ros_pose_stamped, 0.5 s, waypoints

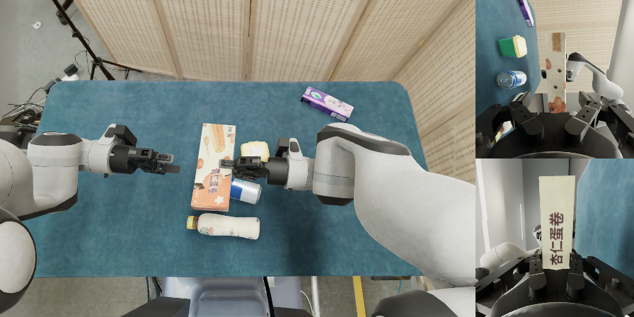R 478 40 205, 1 100 0, 0 0 -100, 39. L 474 176 202, -2 -100 -3, -3 -3 100, 85. Camera 263 -1 839, 36 2 -93, 8 -100 1
right_pose: {position: {x: 0.4783, y: 0.0399, z: 0.2052}, orientation: {x: -0.707, y: 0.001, z: -0.004, w: 0.708}}
right_gripper: {position: 0.0392}
left_pose: {position: {x: 0.4743, y: 0.1761, z: 0.2021}, orientation: {x: 0.718, y: -0.017, z: 0.004, w: 0.696}}
left_gripper: {position: 0.0849}

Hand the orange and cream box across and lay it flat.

right_pose: {position: {x: 0.4757, y: 0.0396, z: 0.2047}, orientation: {x: -0.707, y: 0.003, z: -0.003, w: 0.707}}
right_gripper: {position: 0.0001}
left_pose: {position: {x: 0.4772, y: 0.1763, z: 0.2035}, orientation: {x: 0.707, y: -0.002, z: -0.002, w: 0.707}}
